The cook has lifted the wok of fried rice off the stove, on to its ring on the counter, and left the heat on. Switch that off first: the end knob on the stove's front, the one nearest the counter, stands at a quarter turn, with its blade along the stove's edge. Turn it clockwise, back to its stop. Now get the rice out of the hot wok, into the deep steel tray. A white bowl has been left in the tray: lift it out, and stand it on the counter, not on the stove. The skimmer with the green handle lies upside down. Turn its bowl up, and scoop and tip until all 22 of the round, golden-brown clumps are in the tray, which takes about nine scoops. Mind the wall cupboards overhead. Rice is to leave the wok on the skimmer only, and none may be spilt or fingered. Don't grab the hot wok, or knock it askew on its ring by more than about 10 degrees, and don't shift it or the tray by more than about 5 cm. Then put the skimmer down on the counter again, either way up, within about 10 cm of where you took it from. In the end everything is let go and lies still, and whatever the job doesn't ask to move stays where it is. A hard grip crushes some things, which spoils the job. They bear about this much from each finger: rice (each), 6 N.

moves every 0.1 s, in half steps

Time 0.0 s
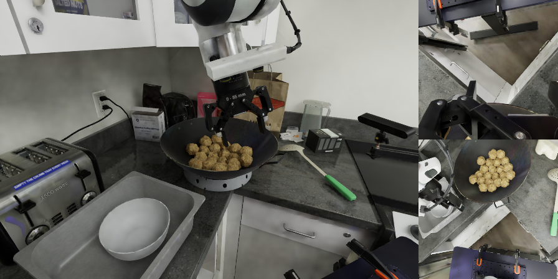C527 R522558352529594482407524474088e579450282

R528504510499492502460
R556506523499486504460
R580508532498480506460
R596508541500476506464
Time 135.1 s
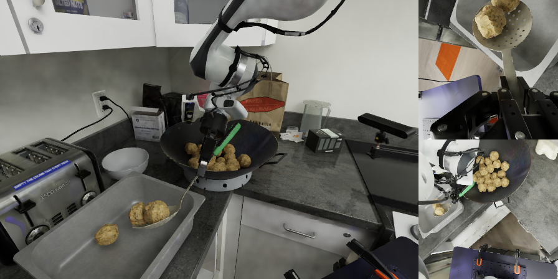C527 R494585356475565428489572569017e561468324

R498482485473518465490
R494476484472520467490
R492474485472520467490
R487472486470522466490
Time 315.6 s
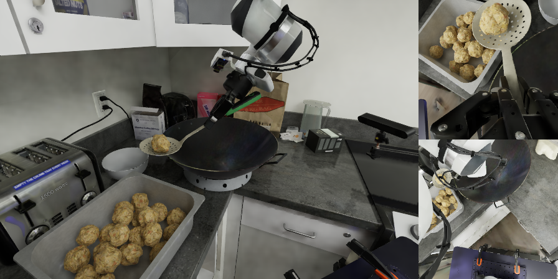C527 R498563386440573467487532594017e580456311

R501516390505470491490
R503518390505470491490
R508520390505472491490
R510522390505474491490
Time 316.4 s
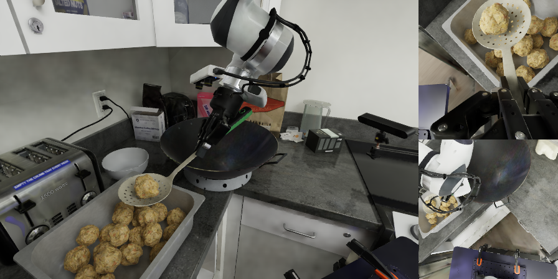C527 R493569355454575452462532587017e576453301

R507524398500480492490
R505524399497480491490
R507520419497484491490
R507516433489486486490
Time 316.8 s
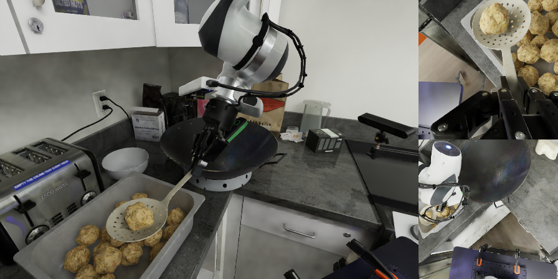C527 R491573341460574446455535582017e574452299

R510514447484488483490
R510516459476492476490
R505520468471496473490
R500522477467502471490
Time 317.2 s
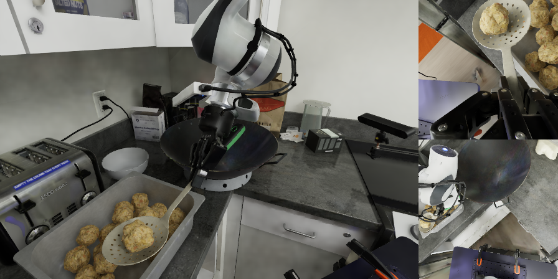C527 R492575334468571437456547576017e574454302

R497522482467508471490
R500522487467514471490
R501522488467518469490
R505520489467520469490
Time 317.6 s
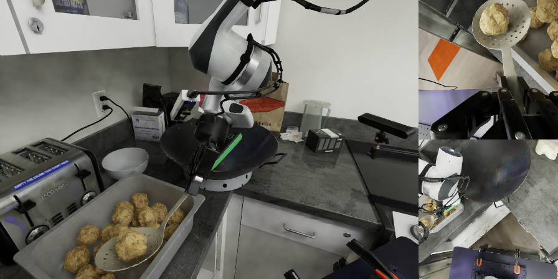C527 R491578331470564429468564570017e574457312

R508518488469522470490
R508512488470522468490
R504508487470524468490
R500500485472524469490
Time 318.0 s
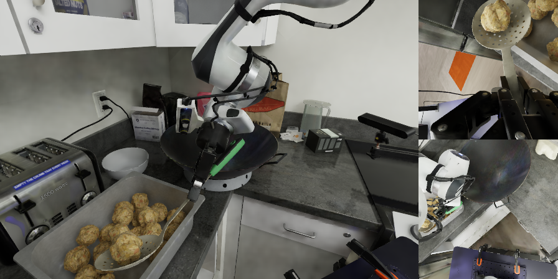C527 R491580329469557424486576563017e574460317

R494494486472526469490
R492488485472526469490
R492484485474528467490
R492482485474528467490
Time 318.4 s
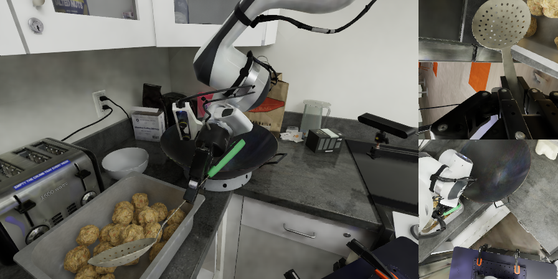C527 R490578327466551421504585553017e574461319

R492482485474528467490
R492480483475526465490
R493480481475526465490
R491474481475524465490
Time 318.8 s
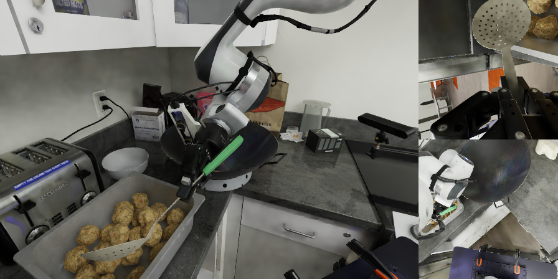C527 R487575326462546420523589539017e574461319

R492470479475524465490
R491460481473522465490
R492450483473522463490
R491432487473520465490
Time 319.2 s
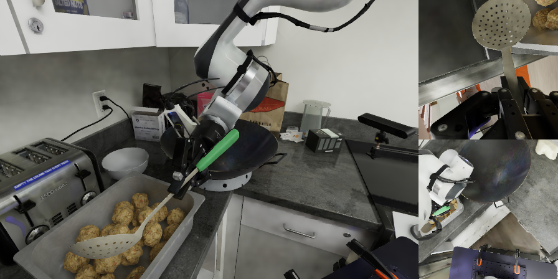C527 R484570323458539418539589522017e573460318

R491420489471518464490
R496438493481512473490
R504462495491506481490
R507484496498502487490
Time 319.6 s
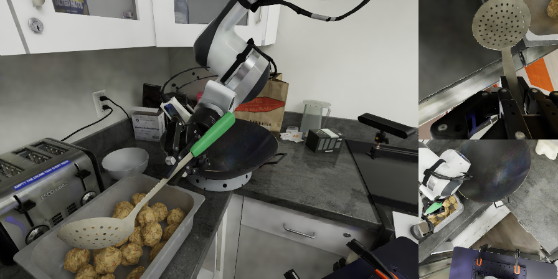C527 R482561323457535417549586511017e574459315

R510494495498500491490
R510496495498500491490
R510496495500500494490
R509498497500500494490
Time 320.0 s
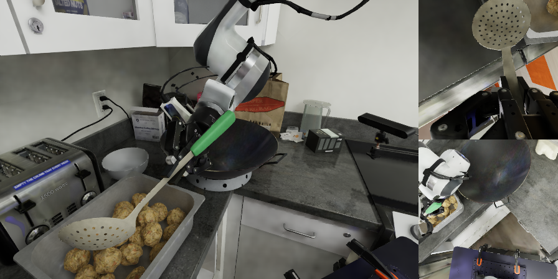C527 R482561323458535416551585510017e573459315

R507498498
R505498497
R505500497
R505502497
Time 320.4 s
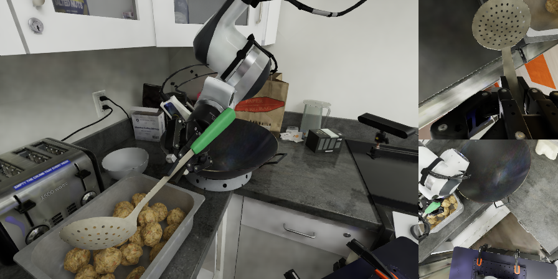C527 R482560322458536416552585510017e573458313

R505504497
R505506497
R502506499
R502504499
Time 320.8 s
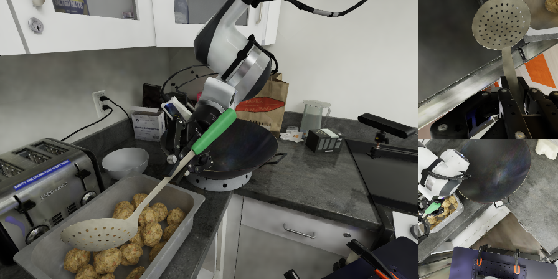C527 R483560322458536416553584510017e573458313

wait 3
R524494518509504498490
R548488535516508496490
R569480548523510494490
R584474554527512493490
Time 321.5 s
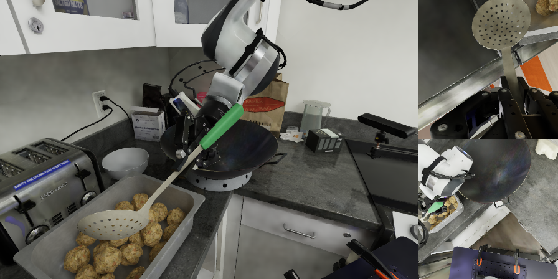C527 R486560326456539419554583511017e574456310

R589468551529510494490
R589468545529510494490
R589468543529508492490
R589470543529508492490
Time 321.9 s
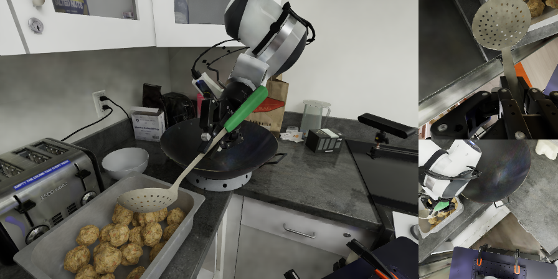C527 R499555336453553429558579520017e577452297

R588472543528508491490
R587474545527510493490
R588476547527510493490
R586478546527510493490
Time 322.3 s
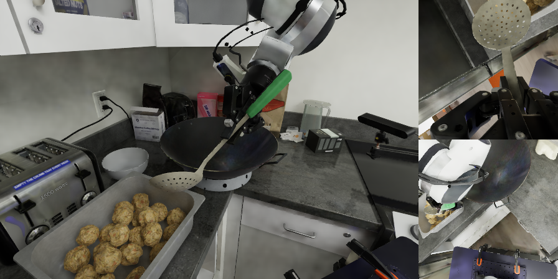C527 R511550343451563440563573526017e579450286

R588484549527510493490
R587490553529510492490
R584496554529512492490
R584502560529512492490
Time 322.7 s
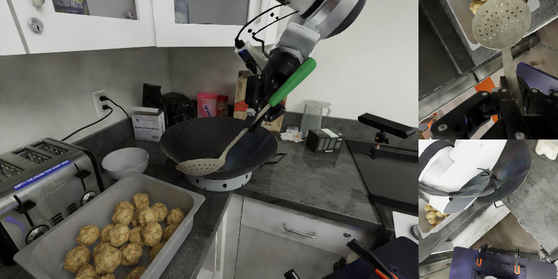C527 R523547350450571451566568531017e579449277

R585506565531514493490
R585510567532514491490
R585512567532514491490
R586512567532516491490
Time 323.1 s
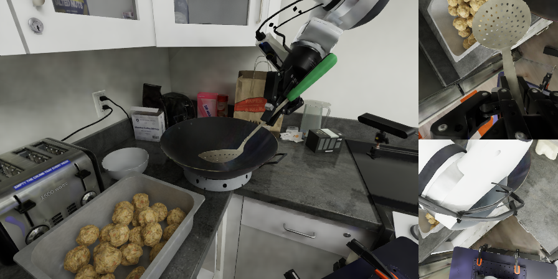C527 R535547359449579464571561535017e579450272

R585512567532514491490
R586514567532516491490
R589516566534516491490
R589518564534516491490
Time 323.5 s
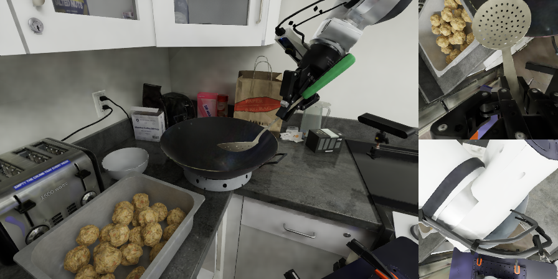C527 R546548368449584480576554537017e579450268

R591520560536516490490
R593522559536516490490
R594526557538516490490
R594526557540516493490
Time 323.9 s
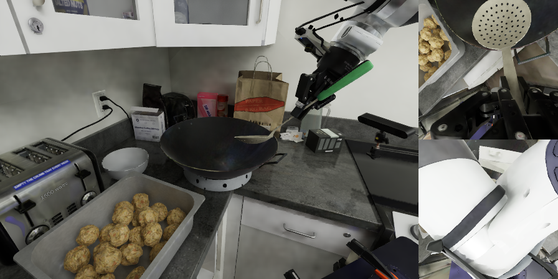C527 R557550375451587496580547538017e579451265

R592526556540516493490
R588526555539518495490
R587524557539518495490
R587524557539518495490
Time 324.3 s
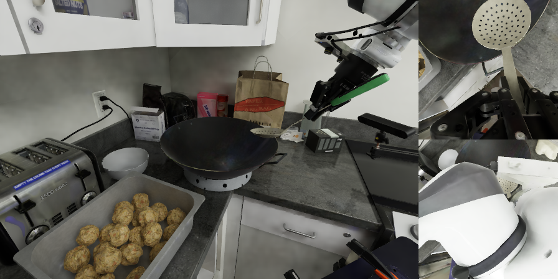C527 R571554383454587518584536540017e579451263

R587528557539518495490
R589532558537518494490
R585534557533518493490
R579546559528516491490
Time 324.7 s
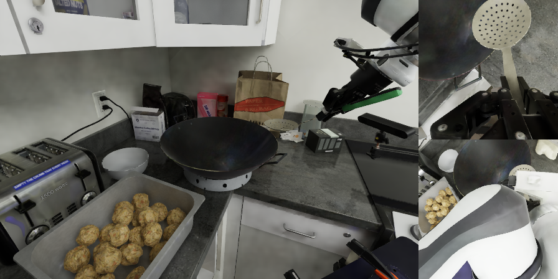C527 R583557390458582538588528538017e581451264

R573558563521514492490
R564564565517514491490
R559576568514512489490
R558580571510512488490
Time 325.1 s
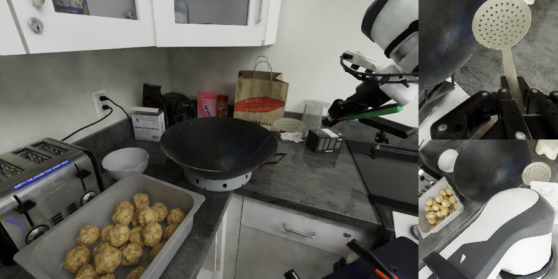C527 R592564396463579549591522534017e584450272

R555580575508512488490
R558584580506512487490
R557586582506512487490
R558588580506510487490
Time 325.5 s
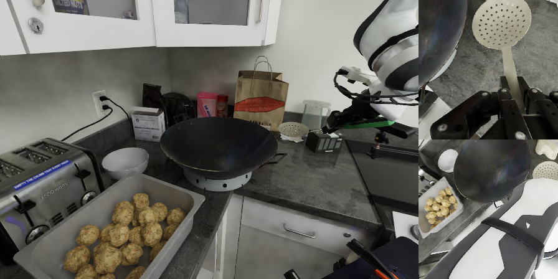C527 R598574404468578554594517530017e588450287

R556594579504510487490
R556598577504510487490
R550594571502510486490
R543600565501508488490
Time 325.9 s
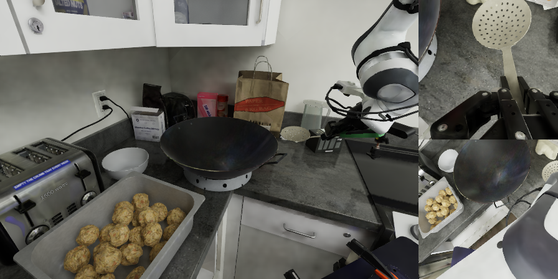C527 R603584412473577558595513527017e591453303

R534606560500506487490
R528596552500506487490
R524602547498504487490
R519608543498504487490
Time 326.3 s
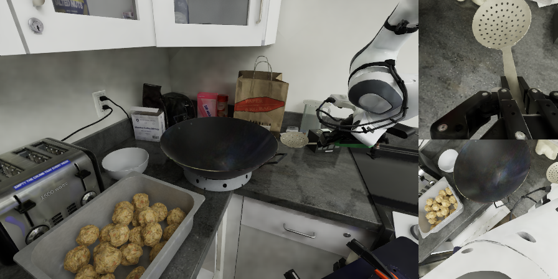C527 R605595418476576561596510525017e593458316

R515594534497502489490
R515594525495502490490
R516592517495502490490
R514590510496502493490
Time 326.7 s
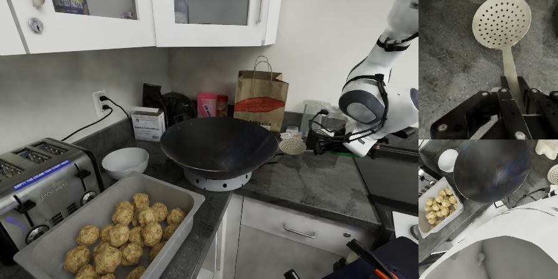C527 R606604421478576561597508525017e594463324

R513588504496502493490
R510572501495500494490
R508564500
R505560497
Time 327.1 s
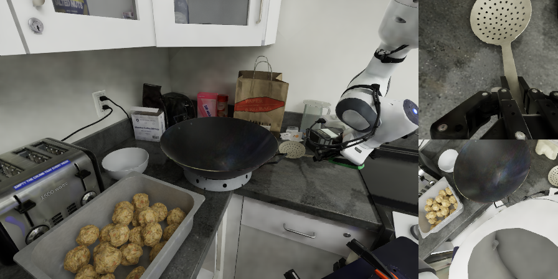C527 R608612421480577561597506524017e594468330

R504558493
R502556492
R502554492
R502552492
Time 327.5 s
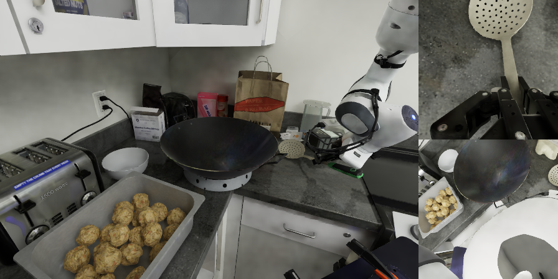C527 R608615421480576561597506524017e595469332

R502552492
R503556490
R503554490
R503550490
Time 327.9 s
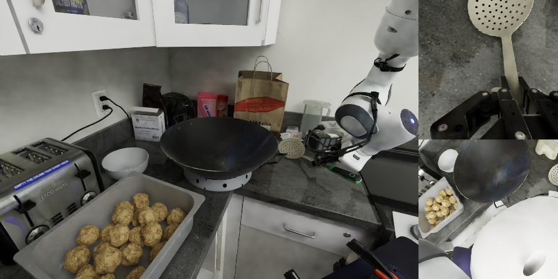C527 R608617421480576561597506524016e595471334

R503544490495500496490
R503540490495500496490
R503538490495500496490
R503536490494500498529
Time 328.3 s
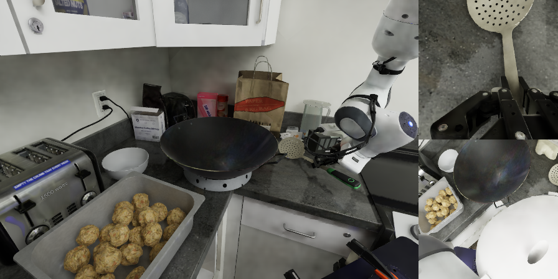C527 R608620421480577561597506524016e595472335

R502528492494500498529
R503518497496500499529
R502504501498502499520
R501492502501502498511
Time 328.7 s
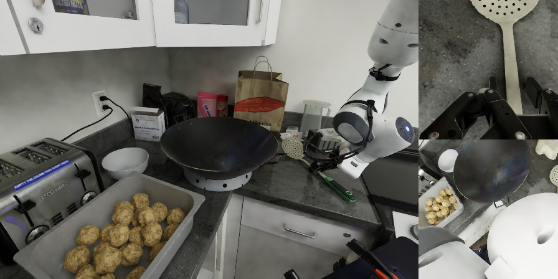C527 R608624420480578559597506524044e595474337

R501488502
R501488498
R499490496
R499490496
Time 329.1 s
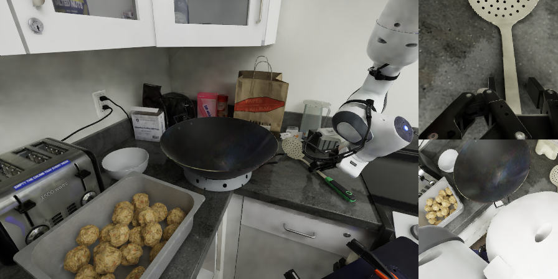C527 R608624420481578560597505524045e595474337

R499490496
R499492496
R497494495
R498498493
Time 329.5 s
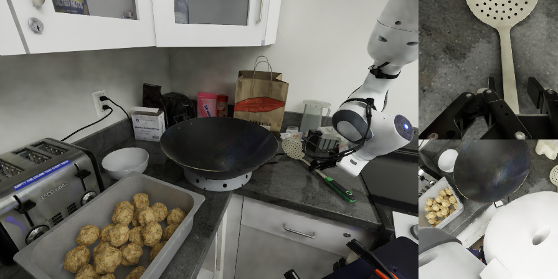C527 R609623421482578560597505524045e595474337

R498500493
R497500495
hold
hold
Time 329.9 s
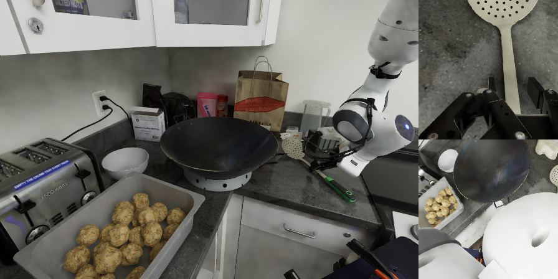C527 R608622420482578560597505524045e594473336

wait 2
R498466499499498502500
R496430499499498504500
R494396498499498504525
R495372496499500504525
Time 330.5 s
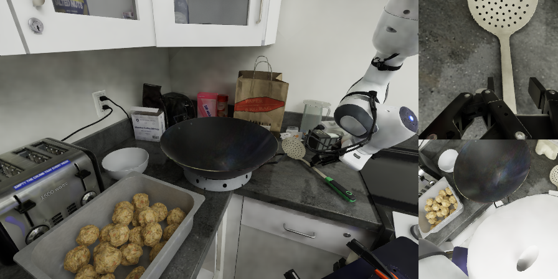C527 R608617420481578560597505525048e594470333

R493360494499500504522
R493356489499502504513
R495398488499502504505
R498440487
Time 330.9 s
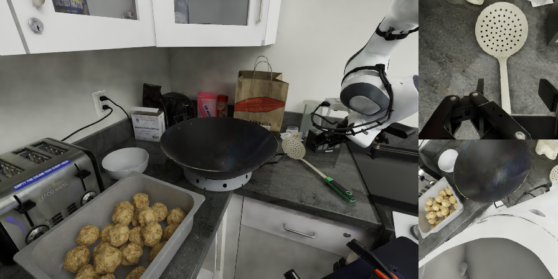C527 R607596421480577561597505524070e592460320

R500480485
R503504488
R504512495493500502500
R502508499
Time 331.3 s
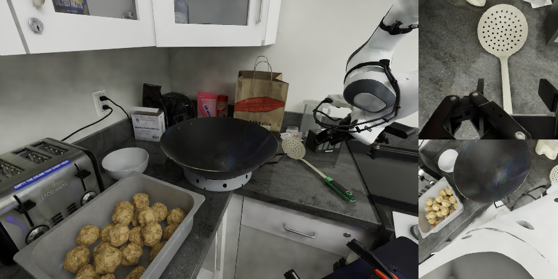C527 R607594419480577560597506524070e592458316

R501506502
R501506504
R503506505
R503506505
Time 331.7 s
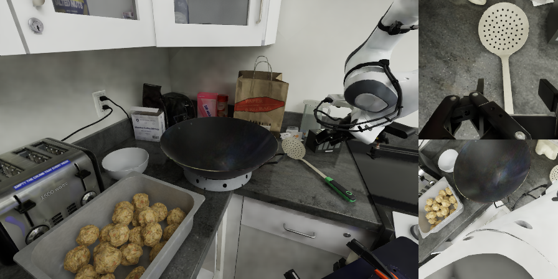C527 R607594419479578559597507524070e592458316

R503504505
R503502505
R502500507
R502500507
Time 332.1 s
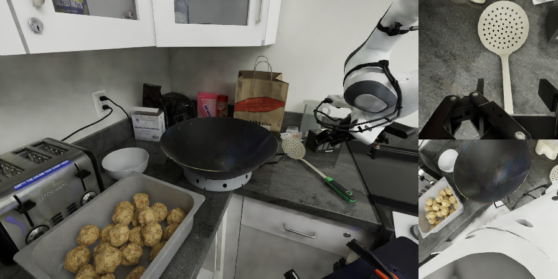C527 R607595419479578559597507524070e592459317

R501500504
R501500502
hold
hold
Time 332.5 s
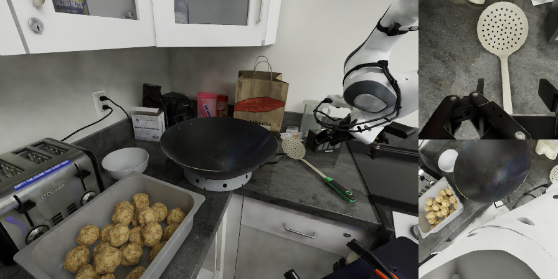C527 R608595420480578559597507524070e592459317

hold
hold
hold
hold
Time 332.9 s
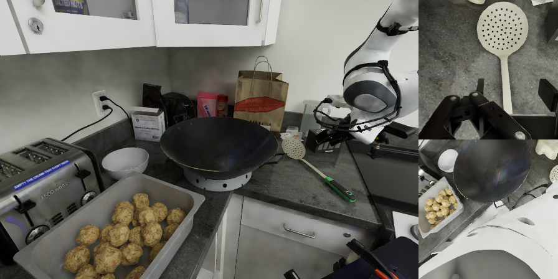C527 R608595420480578559597507524070e592459317

hold
hold
hold
hold
